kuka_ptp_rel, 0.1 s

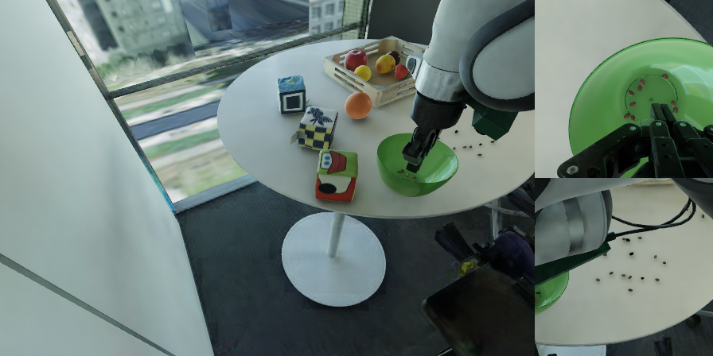R joints 16 10 3 -150 -1 159 -6, 406 143 59, -2 -1 -100, -46 89 0, 4. Camera 115 517 471, 67 -15 -73, -32 -94 -10

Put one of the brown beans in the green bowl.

PTP_REL {A1 -0.06, A2 -0.34, A3 0.04, A4 -0.11, A5 0.11, A6 -0.11, A7 -0.06}
GRIP(22.6)
